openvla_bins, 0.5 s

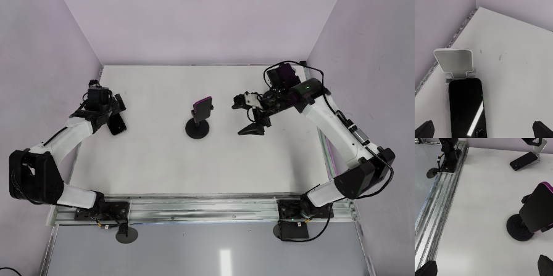R 106 -60 754, -79 35 50, -12 -89 44, 95. L -416 -142 956, -24 -35 91, 93 -36 11, 95. Camera 948, -1 -45 -89

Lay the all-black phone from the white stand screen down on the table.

128 128 128 128 128 128 255 128 161 147 105 127 113 255
